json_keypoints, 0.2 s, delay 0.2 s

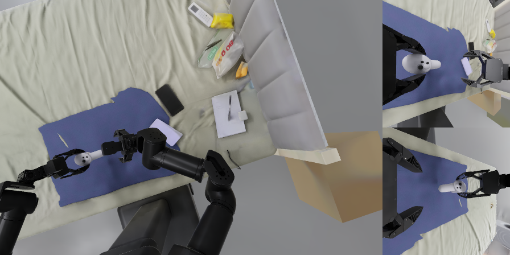R 404 -22 142, 5 63 -78, 100 -9 0, 94. L 401 135 138, 4 -62 -78, -100 -6 0, 59. Camera 331 -357 1195, 5 -1 -100, -32 -95 0
{"right": {"points": [397.3, -97.5, 234.8, 346.9, -17.3, 141.6, 460.9, -27.0, 141.7]}, "left": {"points": [396.7, 209.6, 232.3, 361.8, 133.0, 138.0, 441.1, 137.7, 138.3]}}

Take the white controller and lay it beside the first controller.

{"right": {"points": [359.7, -191.3, 235.9, 335.6, -99.4, 142.9, 441.3, -142.7, 142.9]}, "left": {"points": [335.6, 315.8, 236.9, 352.2, 240.7, 142.8, 386.5, 258.0, 142.9]}}
